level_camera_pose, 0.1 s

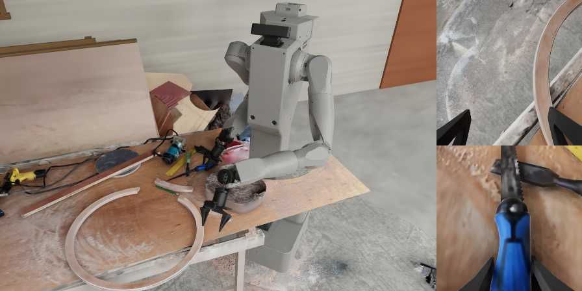R -71 1306 1693, -56 78 -28, -41 3 91, 33. L -26 1159 1110, -29 76 -58, -90 0 44, 73. Base. Head 8 58. Camera 1320, 0 56 83, 100 0 0
R482827673444578472459503591033 L494790528471576442410500544073 B500500500 E500500

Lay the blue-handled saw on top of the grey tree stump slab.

R481825676443579477460498591000 L494790528472576442410501544074 E500499
